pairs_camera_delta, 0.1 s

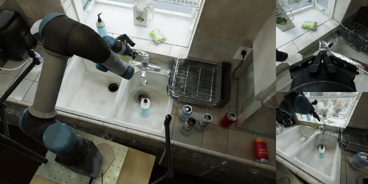R -19 -249 1326, 53 7 85, 57 71 -42, 1. Camera 1210, 0 -50 -86

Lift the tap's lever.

position x=+2 y=-4 z=-3 rotation rx=+0.4 ry=+0.2 rz=-0.2 grip=-1
